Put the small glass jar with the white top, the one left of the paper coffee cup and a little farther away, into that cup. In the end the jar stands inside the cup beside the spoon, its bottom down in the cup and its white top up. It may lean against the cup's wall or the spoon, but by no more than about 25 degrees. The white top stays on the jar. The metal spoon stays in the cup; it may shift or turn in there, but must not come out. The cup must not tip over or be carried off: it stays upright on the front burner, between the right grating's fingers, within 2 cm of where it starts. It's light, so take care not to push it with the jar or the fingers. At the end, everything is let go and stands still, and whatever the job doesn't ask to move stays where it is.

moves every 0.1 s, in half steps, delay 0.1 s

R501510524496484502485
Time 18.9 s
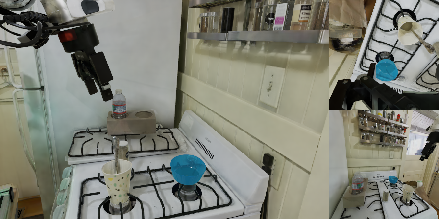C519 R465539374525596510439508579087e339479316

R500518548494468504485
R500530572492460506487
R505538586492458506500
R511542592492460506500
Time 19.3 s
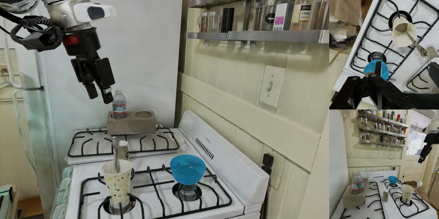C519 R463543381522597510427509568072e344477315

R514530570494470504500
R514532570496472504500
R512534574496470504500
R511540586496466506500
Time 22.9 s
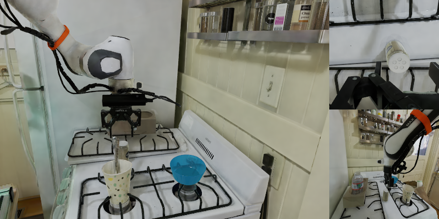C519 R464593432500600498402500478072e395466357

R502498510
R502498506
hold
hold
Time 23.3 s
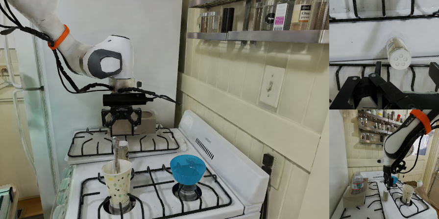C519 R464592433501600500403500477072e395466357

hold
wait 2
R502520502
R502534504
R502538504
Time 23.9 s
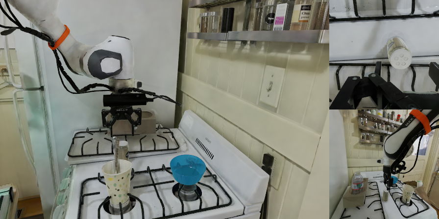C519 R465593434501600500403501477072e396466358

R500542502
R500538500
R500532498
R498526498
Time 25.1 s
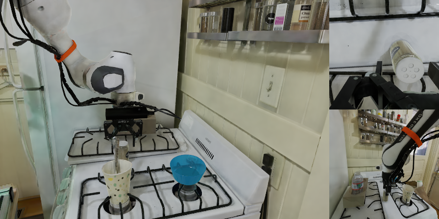C519 R465604435500600499403500478059e401469364

R494500494
R496500494
R496500494
R496500494
R496498494
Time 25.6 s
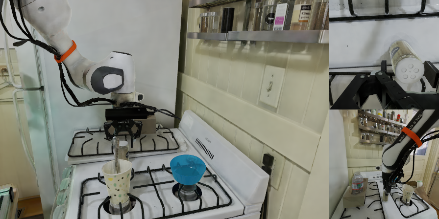C519 R465605435500600499403500477058e401469364

R498496496
R498496496
R498494498
R498494498502500500460
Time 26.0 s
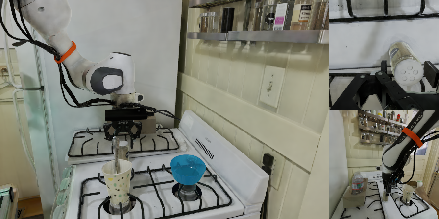C519 R465605434500600499403500478058e401469364

R498494498502500500460
R498496498500500500460
R500498498500500500460
R500500500500500500460
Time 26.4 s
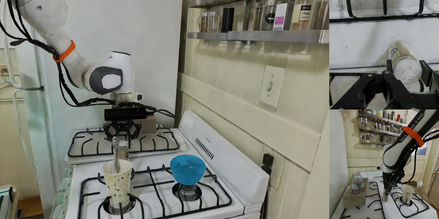C519 R465604434500600500403500478043e401468363

R502500502500500500460
R502500502500500500460
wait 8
R502474502
R502450500
R502408496
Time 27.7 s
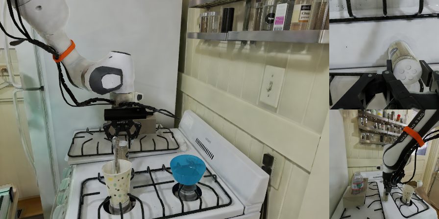C519 R465603435501600501403501478043e399468361

R498374486
R495350474
R495342464
R496344448
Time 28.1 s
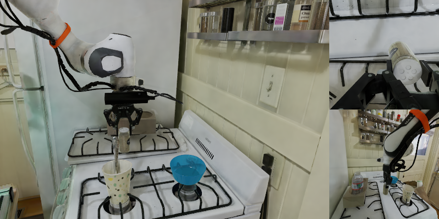C519 R466585434501600502402501478043e393465354

R498352436
R501368416
R505380400
R506414390
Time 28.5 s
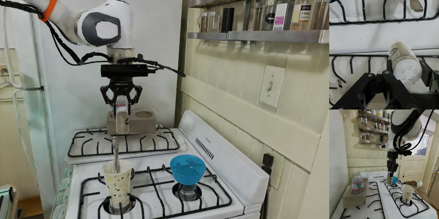C519 R466563426500600503403501478043e384463342

R508442386494500500490
R508466386492498500490
R504498386492498500490
R502522388492500500490
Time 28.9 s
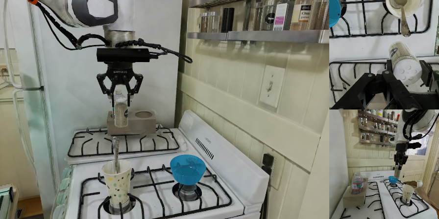C519 R468555412500600503403501478043e377463334

R500534390492500500490
R501552398494500498490
R501558414
R504558430
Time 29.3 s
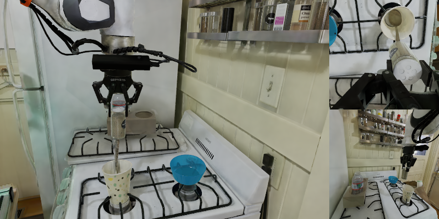C519 R468561398498600502402499478043e374464330

R504554444
R505538458496498496490
R505532466496498496490
R507528472496498496490
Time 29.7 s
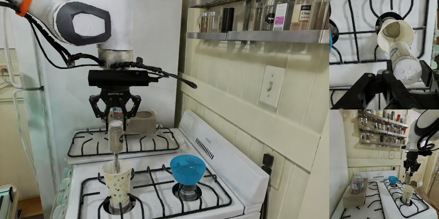C519 R468568393498600502403498478043e373464329

R509526476496500494490
R509526476496500496490
R509524478
R509524478
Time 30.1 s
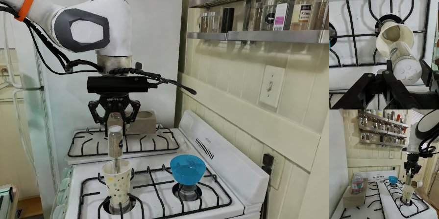C519 R467571391498600502403499478043e373464328

R511524478
R511522478
R511518482496500496490
R511514484496500496490
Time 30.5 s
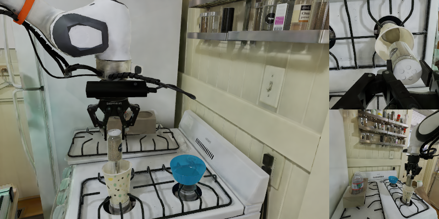C519 R467573390498600502402499478043e373464328

R512510486496498496490
R512508486496498496490
R512508486496500496490
R512508486496500496490
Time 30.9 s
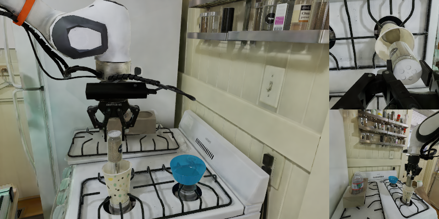C519 R468573390499600502403500477043e373464328

R510506488
R506504494
R502502498
R500502502
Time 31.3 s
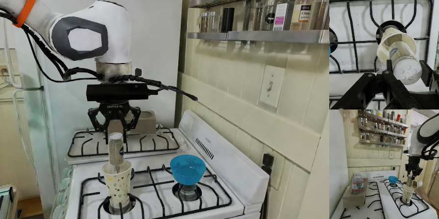C519 R469574388500600501403501477043e373464328

R500502504
R500500504
R500500504
hold
hold
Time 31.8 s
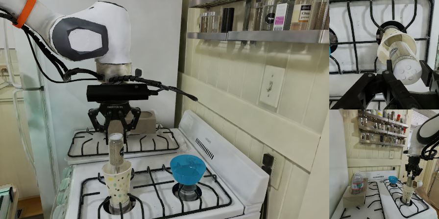C519 R469574388500600500403500477043e374464328

hold
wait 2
R504514500
R506530498
R504554496
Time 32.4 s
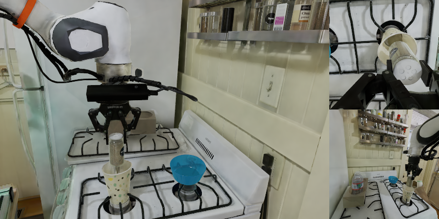C519 R469575388501600501403501478043e375464329

R502572494
R498580492
R498580492
R496564498
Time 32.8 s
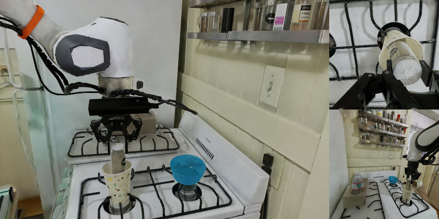C519 R470585388501600500402501479043e379463332

R496550502
R492530514
R491516524
R489506530
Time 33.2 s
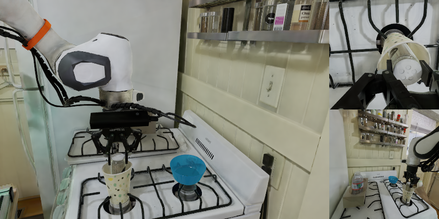C519 R470591389501600499403501478043e383463335

R487502536
R489498532
R491498528
R495498522
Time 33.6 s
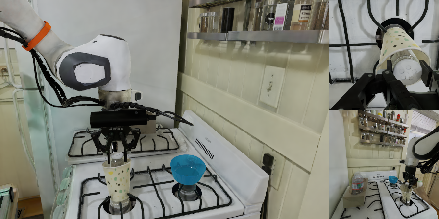C519 R468591392501600499403501477043e383463336

R497498516
R500500504498502502490
R502502494494502502490
R504508486488502500490
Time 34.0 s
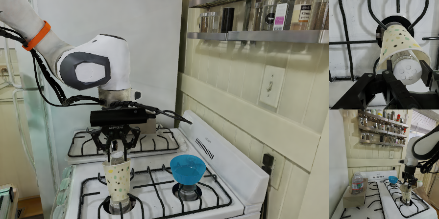C519 R468592393501600499403501477043e384463337

R503514480482500499490
R503524482480500499490
R501530484482502499490
R502530488486502500490
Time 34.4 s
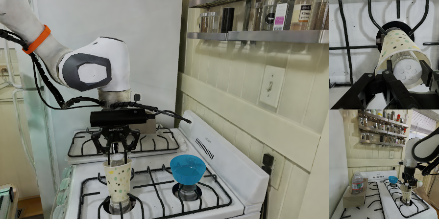C519 R469594391504600492403502477043e385463339

R502530490490502502490
R504526492
R506524496
R504524496
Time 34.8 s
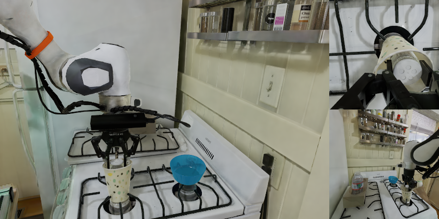C519 R469598390503599489403500477043e388463341

R502522498
R502520498
R500520498
R500514498500500500514
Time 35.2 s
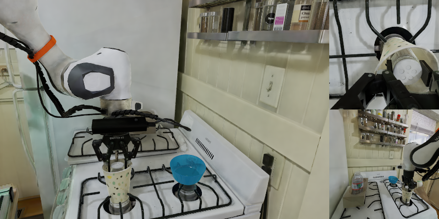C519 R469600390503599488403500477043e389463343

R498512498
R498510498
R498510498500500500496
R498510496498500500495
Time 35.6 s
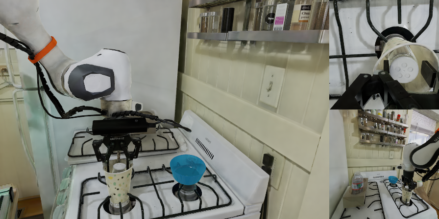C519 R469600390503599489403500477051e390463343

R498510496500500500495
R496508496
R498504496
R498498498
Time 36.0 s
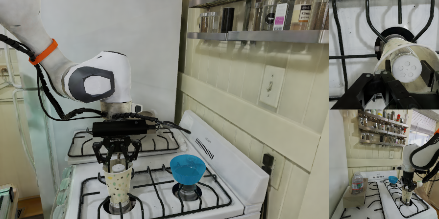C519 R469602390503599488403500477047e391463344

R498494500
R498494500
R498494500
R498494500
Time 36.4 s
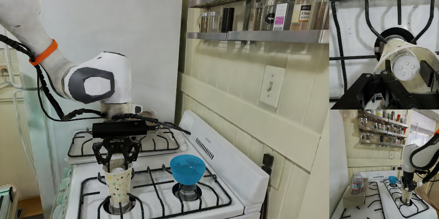C519 R469602390503599488403500477047e391463344

R498494500
R498494500
R498496500
R498496500
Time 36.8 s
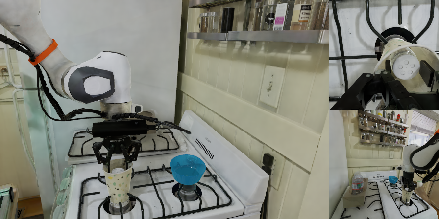C519 R469601390503599488403501477047e390463344

R496498498
hold
hold
hold
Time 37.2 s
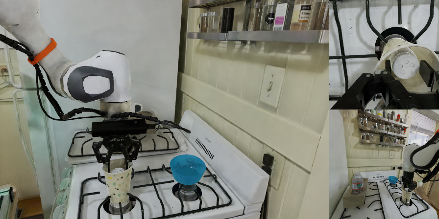C519 R469601390504599489403501477047e390463344

hold
R500484500
R500466500
R500422498504500502500
R500384498508500504500
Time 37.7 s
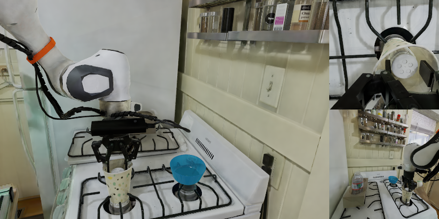C519 R469599389504599489403501478047e387463341

R504354494512500506500
R506340488516498505500
R505354478518498505540
R505372472518496505540
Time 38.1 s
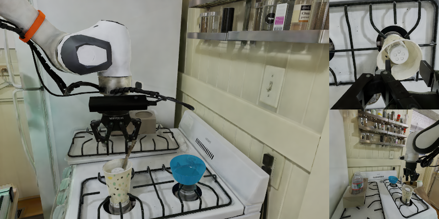C519 R470578388502600495402501479049e377464332

R501418480512496506538
R502456490508496506528
R500486500502496504519
R502500504500498506509
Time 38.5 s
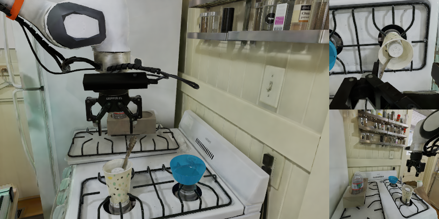C519 R469567385502600500402502479087e370465325

R504504504
R504504504
R506502504
R508500504
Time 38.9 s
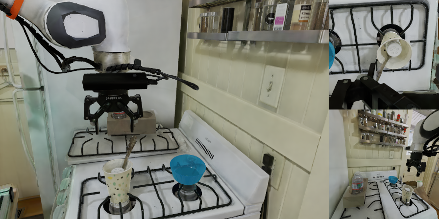C519 R469568385501600500402501478087e370465325

R508498504
R506498504
hold
hold
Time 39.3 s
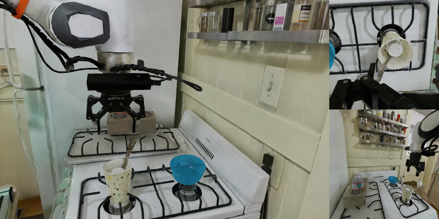C519 R470568385500600500402500478087e372465327

hold
R496500500
hold
hold
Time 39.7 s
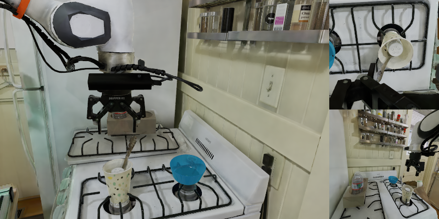C519 R470567386500600500403500478087e372465327

hold
hold
hold
hold
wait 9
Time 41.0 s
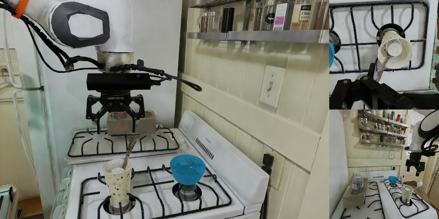C519 R470568385500600500403500478087e372465326

hold
hold
hold
hold
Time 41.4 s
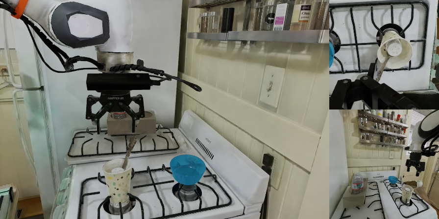C519 R470568385500600500403500478087e372465326

hold
hold
hold
hold
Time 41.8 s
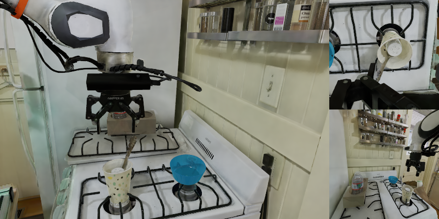C519 R470568385500600500403500478087e372465326

hold
hold
hold
hold
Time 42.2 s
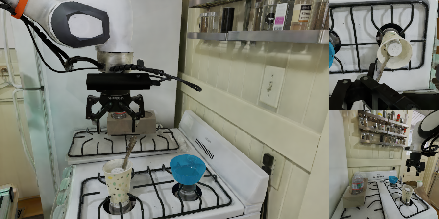C519 R470568385500600500403500478087e372465326

done
